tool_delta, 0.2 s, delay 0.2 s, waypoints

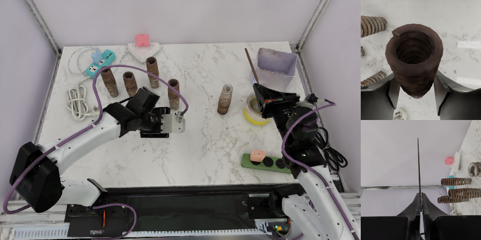R 233 641 477, -16 2 99, 2 100 -2, 3. L -91 814 443, 44 83 33, -4 38 -92, 48. Camera 936, -1 87 49, 100 1 0

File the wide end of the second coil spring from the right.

R500494500501500501497 L459565517465461546455
